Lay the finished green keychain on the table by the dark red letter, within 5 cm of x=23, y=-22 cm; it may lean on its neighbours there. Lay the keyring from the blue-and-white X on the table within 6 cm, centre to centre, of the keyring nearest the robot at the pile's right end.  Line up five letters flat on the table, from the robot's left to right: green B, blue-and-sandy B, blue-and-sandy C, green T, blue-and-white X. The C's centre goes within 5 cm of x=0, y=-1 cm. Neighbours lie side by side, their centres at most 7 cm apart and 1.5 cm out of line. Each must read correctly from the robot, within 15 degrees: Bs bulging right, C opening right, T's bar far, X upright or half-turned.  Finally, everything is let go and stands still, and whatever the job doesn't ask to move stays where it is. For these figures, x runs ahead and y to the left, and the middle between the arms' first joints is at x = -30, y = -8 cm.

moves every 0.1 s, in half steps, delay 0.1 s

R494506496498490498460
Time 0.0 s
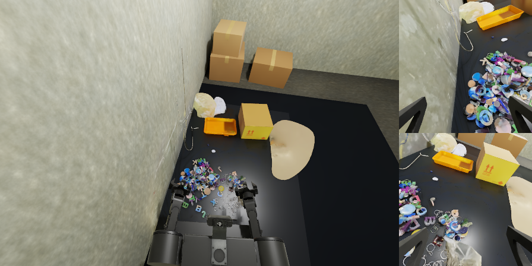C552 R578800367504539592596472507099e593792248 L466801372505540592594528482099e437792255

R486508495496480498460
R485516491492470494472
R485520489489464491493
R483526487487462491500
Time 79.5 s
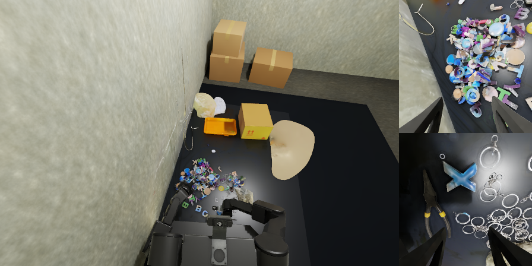C552 R553855333510600500505499600053e608763311 L479813370518573566569538438058e428787273

R578466530 L512528497485518515500
R574466532 L510528497485516513500
R578468530 L508528496485516513500
R580468528 L508530494485518515500
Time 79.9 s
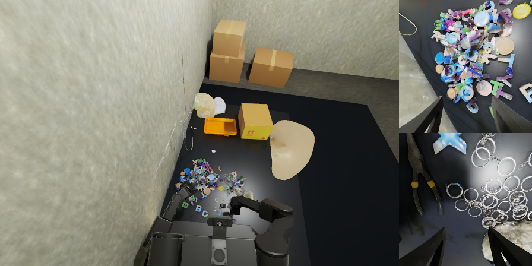C552 R566852336509600499505501600053e617757309 L483819369519581555557536427058e428786280

R578468530 L506530494485518515500
R580468530502502500500 L510538491483520517500
R580468528 L511546487481524519500
R559476525 L515554481479528519500
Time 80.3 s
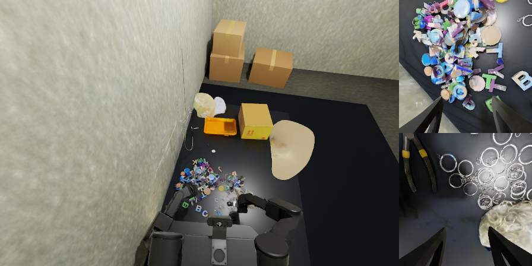C552 R577848338507600498504502600053e624751308 L486825366517589543542532415058e428784286

R541484522504504496500 L515554477479528519500
R517490513 L515556475479528517500
R509488514 L517558473481530517500
R509488514 L520562469481530515500
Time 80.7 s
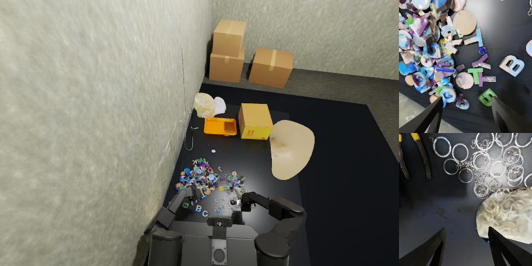C552 R582847339508600498506502600053e626748307 L488836360512596526519524405058e429782293

R509490514 L526562467483532515500
R509490512 L526564465483532515500
R508494506 L522564465483532513500
R508496502 L515540479490520509500
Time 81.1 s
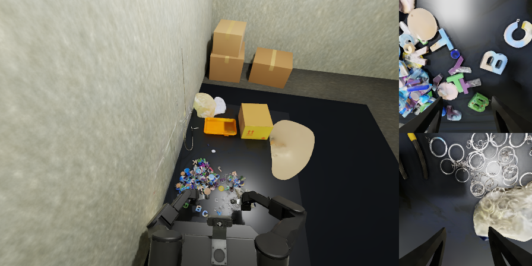C552 R583846341508600499506501600053e626747308 L492848352507599512495513401058e433781299

R506498500 L509536481492518508500
L511536479492522506500
L515540475490522507500
L513522487494514504500
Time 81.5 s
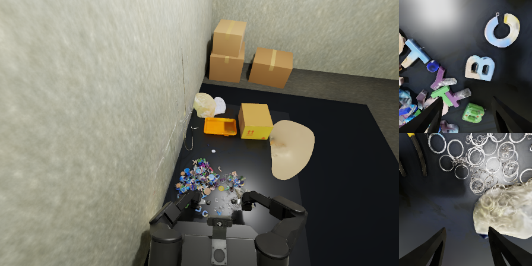C552 R584846341509600499506501600053e627747308 L494856347504600505480506402058e436780303

L510518491496510504500
L508516496498510504500
L510518491496512504500
L512514491496510502500
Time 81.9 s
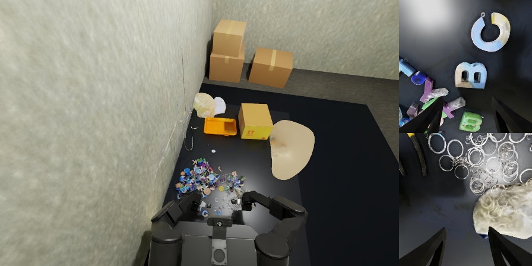C552 R584846341508600499506501600053e627747308 L494860344501600501473502404058e438780306

L510512495498508502500
L508508500500506502500
L508508502
L508510506
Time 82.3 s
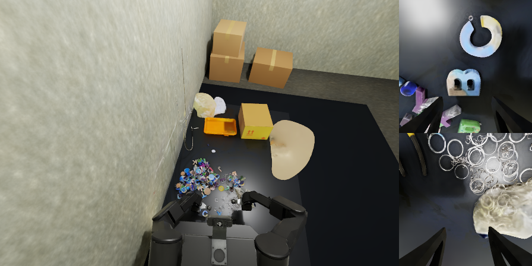C552 R584846341508600499506501600053e627747308 L495863342500600500468500405058e440779307

L508512508
L506506508
L506500506
L508498506
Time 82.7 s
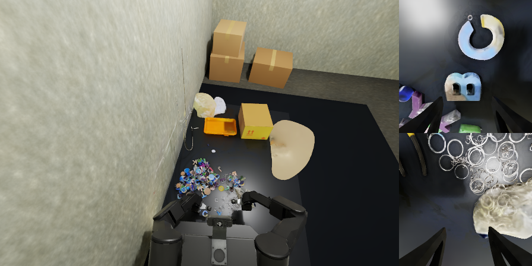C552 R584846341508600499506501600053e627747308 L495865342500600499468499405058e441779307

L508498506
L508498506
L508498506
L506498506
L504498504
hold
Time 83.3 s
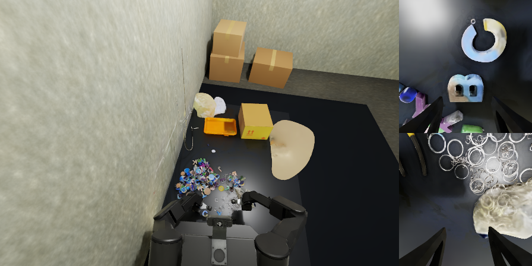C552 R584846341508600499506501600053e627747308 L496865343500600500468500405058e442779308

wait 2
L504502498
L510502493
L511502489498498500500
L509502489
L503504490
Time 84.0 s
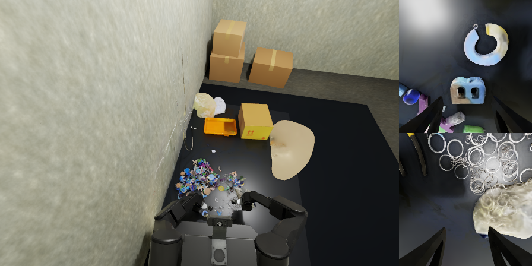C552 R584846341508600499506501600053e627747308 L498865343500600501468501405058e443780308

L498504492
L498504492
L498504492
L498504492
L498504494
L498504494
L498502494
L500502494
L498502496
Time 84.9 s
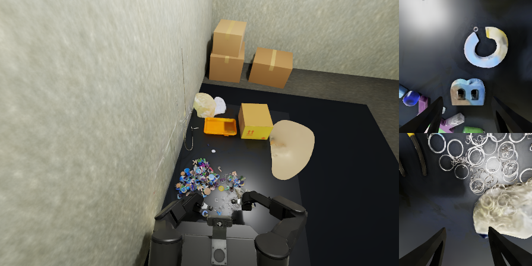C552 R584846341508600499506501600053e627747308 L497865342500600500468500405058e443780308

hold
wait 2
L494506502
L492510502
L490510505500502502500
